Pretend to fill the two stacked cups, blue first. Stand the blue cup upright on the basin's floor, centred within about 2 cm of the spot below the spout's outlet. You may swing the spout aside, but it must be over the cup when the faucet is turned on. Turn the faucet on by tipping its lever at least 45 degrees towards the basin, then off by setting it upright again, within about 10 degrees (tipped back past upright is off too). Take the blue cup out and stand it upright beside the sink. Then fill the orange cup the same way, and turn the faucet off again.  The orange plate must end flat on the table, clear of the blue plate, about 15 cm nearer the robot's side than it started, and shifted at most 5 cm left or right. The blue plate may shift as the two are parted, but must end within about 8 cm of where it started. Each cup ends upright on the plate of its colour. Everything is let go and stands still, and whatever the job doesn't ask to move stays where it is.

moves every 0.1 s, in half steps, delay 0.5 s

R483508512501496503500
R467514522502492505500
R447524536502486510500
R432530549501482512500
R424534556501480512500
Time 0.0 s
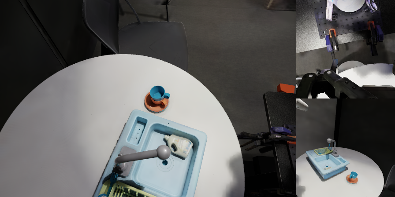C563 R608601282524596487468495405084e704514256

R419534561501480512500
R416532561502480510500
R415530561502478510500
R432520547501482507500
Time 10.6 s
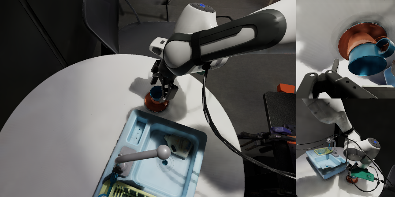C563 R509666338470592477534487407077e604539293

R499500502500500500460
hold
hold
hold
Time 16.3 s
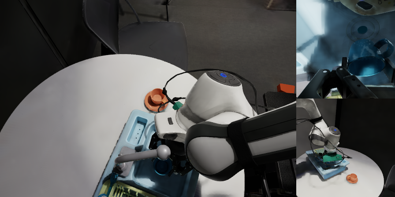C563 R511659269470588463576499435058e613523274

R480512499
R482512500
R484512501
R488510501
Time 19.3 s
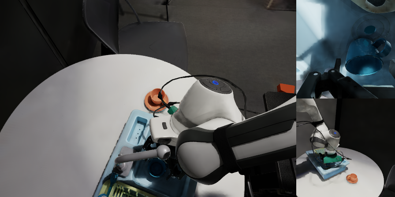C563 R507663268469587463576499435076e609527274

R519438529500498500500
R527412540500496500500
R516412539505486503500
R505422536509478504500
R486442524512468508492
R473460518514460512492
R461470516514456513490
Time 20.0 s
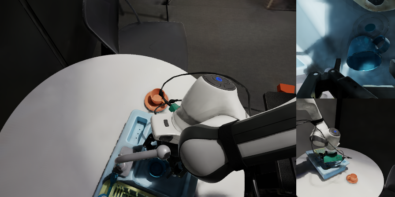C563 R507659270467587463576501435076e611525274

R448472519514454518500
R442472523511454519492
R438476523510454520500
R436480522507452521493
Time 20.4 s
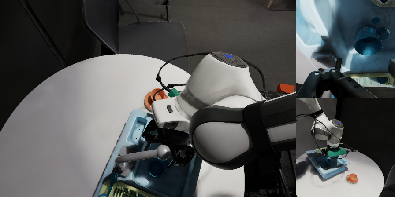C563 R507647274466587464582508443071e617520274

R432482520506452521500
R433484518504454520492
R433484518503456521500
R438504508501464516495
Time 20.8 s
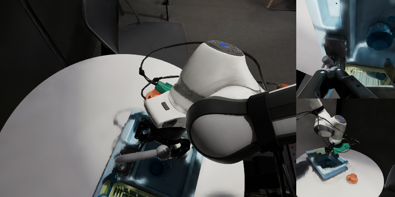C563 R501641276465586464590521462061e618520275

R446522500499472511500
R453536492499480506500
R461540490499486502500
R469538491497490501500
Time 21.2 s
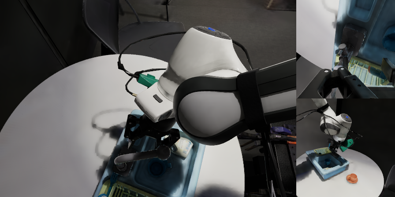C563 R494635278463583459593533483053e616522278

R473534496498494499500
R477530497
R476528499
R477528497
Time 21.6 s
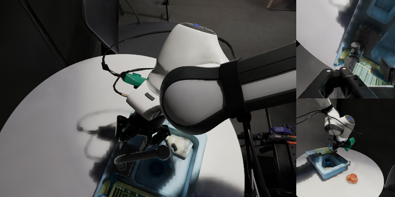C563 R488636278462581456592540494050e612525280

R478526500
R479522503
R479520506
R481516506
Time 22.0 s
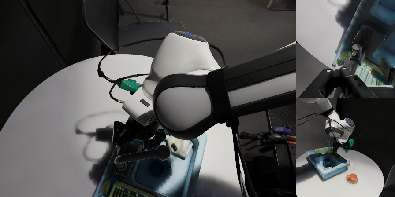C563 R486639276463581454592540496050e610528281

R481516506
R484516505
R486516506
R489512504
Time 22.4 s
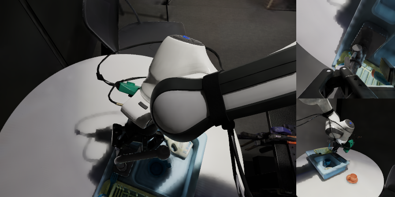C563 R486640275463581453592540496050e609529281

R495506502
hold
hold
R503496499
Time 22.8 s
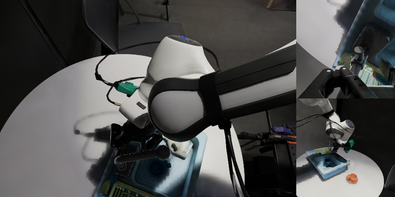C563 R485641275463581454592540497050e608530282

R503496499
R504498500
R504498500
R504498500
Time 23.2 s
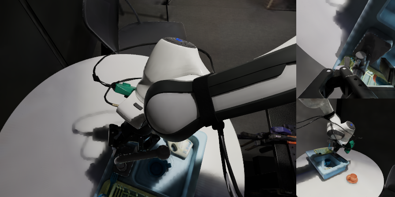C563 R483643276463581454592540498050e606532282

R504498500
R504498500
R504498500
R509498495
R512500493
R519500494
R522498495
R526496497
R525496499
R526496502
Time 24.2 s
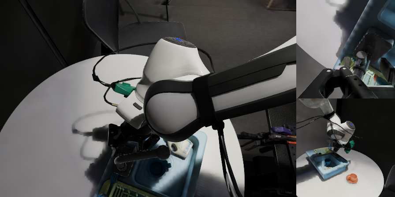C563 R483643275463581454592540497050e606531282

R526498502
R525500503
R524502505
R524504505
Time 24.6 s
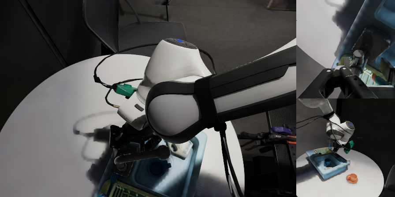C563 R484643275464581454592539497050e607531282

R524506505
R523510507
R522510506
R519510507
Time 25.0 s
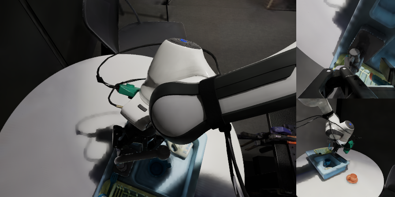C563 R486643275465581454592539497050e608530282

R517510506
R515510505
R514508503
R514508503
